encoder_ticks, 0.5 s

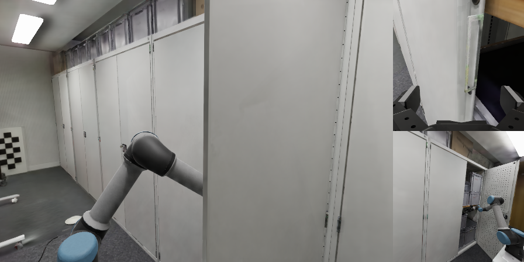R joints -205 -55 90 -130 -22 -86, 761 40 231, 42 83 -37, 89 -46 0, 85. Camera -153 -727 728, 69 71 -14, 72 -69 0
-290,1423,3078,573,1799,1073,85

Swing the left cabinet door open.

-220,1504,3031,372,1785,1253,66
